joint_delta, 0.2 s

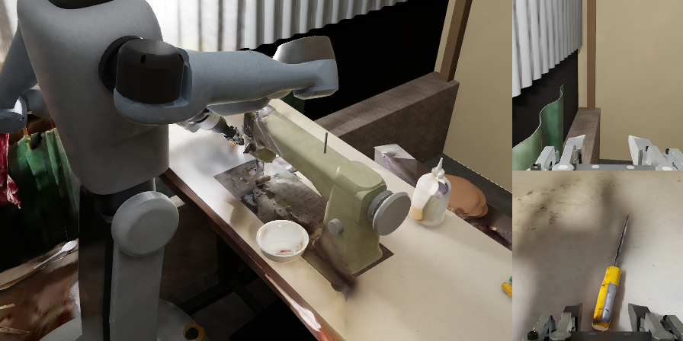R joints -162 -89 88 103 122 26 68, 407 151 16, 62 24 -75, 24 -96 -12, 43. L joints 81 -62 -24 -117 -28 11 -21, 514 286 133, 98 7 -21, 7 -100 0, 42. Camera -339 -950 909, 48 64 -60, 80 -59 0

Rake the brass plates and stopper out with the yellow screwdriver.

R496498498492501500494499 L500500500500500500500501
